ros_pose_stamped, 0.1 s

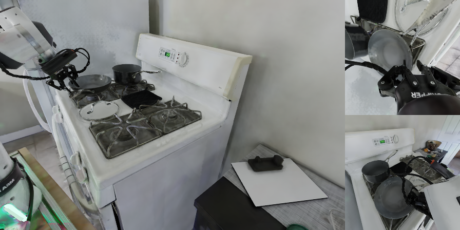R 369 340 107, 41 3 -91, -91 -6 -41, 43. Camera 52 -494 445, 69 50 -53, 61 -79 4
pose: {position: {x: 0.3691, y: 0.3398, z: 0.1073}, orientation: {x: -0.714, y: 0.668, z: -0.141, w: 0.156}}
gripper: {position: 0.0426}

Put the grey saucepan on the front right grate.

pose: {position: {x: 0.3552, y: 0.3335, z: 0.1552}, orientation: {x: -0.699, y: 0.684, z: -0.148, w: 0.148}}
gripper: {position: 0.0422}
